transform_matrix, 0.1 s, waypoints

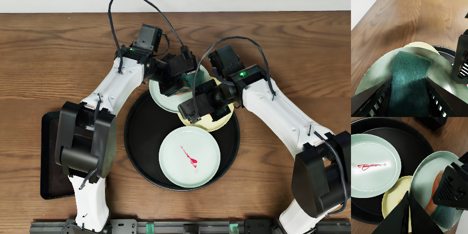R 331 -16 119, 4 50 -87, 83 47 31, 3. L 421 8 116, 9 -71 -70, -99 -16 4, 53. Camera 29 38 894, 34 1 -94, 0 -100 -1
right matrix: -0.562 0.826 0.044 0.331 0.729 0.469 0.498 -0.016 0.391 0.312 -0.866 0.119; gripper: 0.003
left matrix: 0.142 -0.986 0.087 0.421 -0.684 -0.161 -0.712 0.008 0.716 0.042 -0.697 0.116; gripper: 0.053

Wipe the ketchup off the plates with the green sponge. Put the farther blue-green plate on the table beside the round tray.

right matrix: -0.572 0.819 0.053 0.330 0.728 0.477 0.492 -0.015 0.378 0.320 -0.869 0.119; gripper: 0.000
left matrix: 0.105 -0.980 0.169 0.394 -0.764 -0.188 -0.617 0.029 0.636 -0.064 -0.769 0.100; gripper: 0.014
